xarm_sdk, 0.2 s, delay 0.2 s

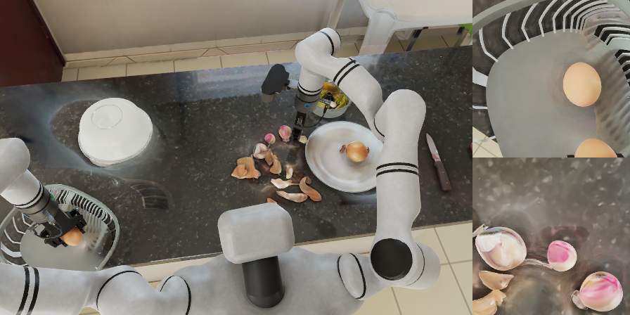R 427 -179 22, 0 0 -100, 86 -51 0, 10. L 200 400 68, -1 0 -100, 59 -81 -1, 40. Camera -137 69 883, 52 -7 -85, -13 -99 0
right.set_servo_cartesian([427.5, -178.5, 22.4, -179.9, 0.2, 59.5])
right.set_gripper_position(136)
left.set_servo_cartesian([200.0, 400.4, 67.9, -179.4, 0.6, 36.1])
left.set_gripper_position(554)

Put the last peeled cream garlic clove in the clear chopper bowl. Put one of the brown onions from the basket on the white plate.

right.set_servo_cartesian([428.2, -175.2, 46.8, -179.9, -0.1, 59.7])
right.set_gripper_position(0)
left.set_servo_cartesian([202.0, 399.4, 92.1, -179.8, 0.4, 36.1])
left.set_gripper_position(0)
